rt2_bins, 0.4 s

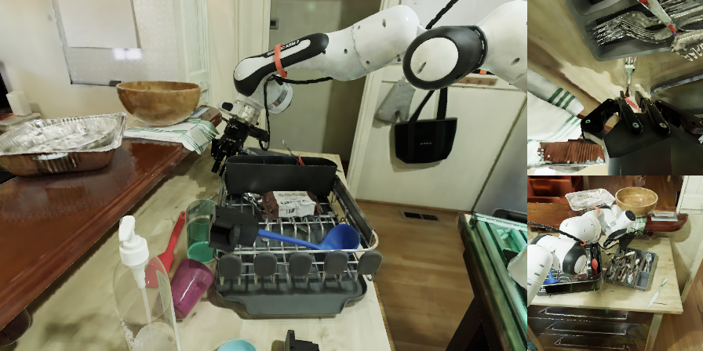R 812 -23 82, 19 50 -85, -97 22 -8, 27. Camera 382 615 452, 36 -82 -45, -91 -42 4

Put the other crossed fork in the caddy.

0 128 137 103 138 127 129 173
